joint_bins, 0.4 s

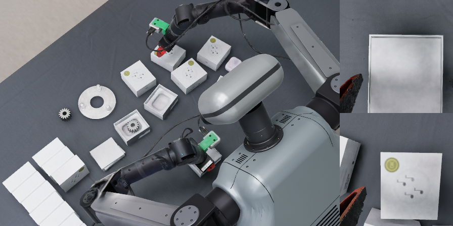R joints 29 153 -97 -25 -68 45, 593 -182 91, 32 8 -94, 25 -97 0, 91. L joints -3 156 -39 45 83 -20, 200 5 57, -1 -43 -91, -100 1 0, 91. Camera -81 399 1390, 32 -28 -90, -66 -75 0

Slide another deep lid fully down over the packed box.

128 128 128 128 128 128 254 125 129 130 125 129 125 255
